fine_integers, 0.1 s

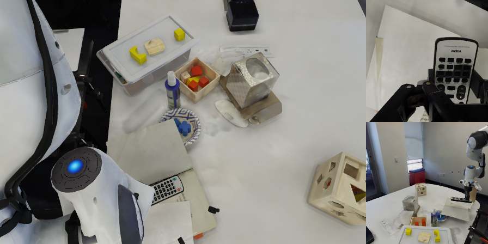R 350 -302 125, 0 -3 -100, -38 93 -3, 49. Camera 493 -391 783, 3 44 -90, 100 -8 -1
35006,-30217,12466,6029,-30724,495,4946

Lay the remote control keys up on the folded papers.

36207,-33458,11213,4455,-31041,-192,879
